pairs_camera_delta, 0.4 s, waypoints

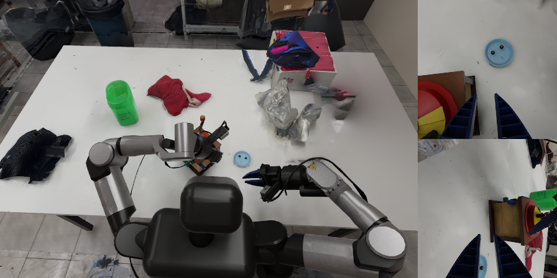R 157 165 963, -78 15 61, -44 -82 -36, 18. L 42 56 1020, 45 15 88, 64 63 -44, 24. Camera 1051, 0 -55 -83

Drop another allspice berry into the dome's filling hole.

R: position x=+0 y=+0 z=+0 rotation rx=+0.5 ry=+0.0 rz=+0.1 grip=-1 | L: position x=+18 y=+4 z=+15 rotation rx=-0.4 ry=-1.3 rz=-0.1 grip=+1
